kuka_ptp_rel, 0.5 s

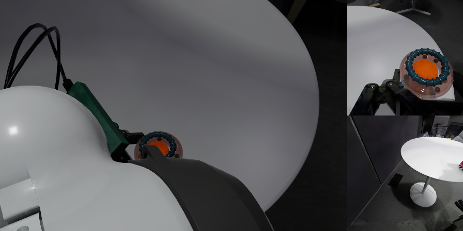R joints 0 2 4 -146 -77 123 -38, 459 -137 186, 19 -81 -55, -97 -24 2, 83. Camera 11 -14 950, 55 -19 -81, -33 -94 0

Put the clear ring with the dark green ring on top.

PTP_REL {A1 0.07, A2 5.35, A3 -0.12, A4 1.37, A5 -2.94, A6 0.44, A7 4.78}
GRIP(42.7)
